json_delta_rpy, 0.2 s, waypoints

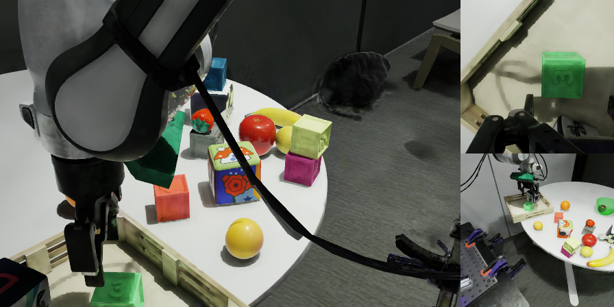R 596 186 106, 0 1 -100, -42 91 1, 80. Camera 225 570 572, 39 -76 -52, -89 -45 0

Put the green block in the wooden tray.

{"arm": {"position": {"x": -6.5, "y": -3.8, "z": 27.8}, "rotation": {"roll": -0.7, "pitch": -0.1, "yaw": -0.4}}}
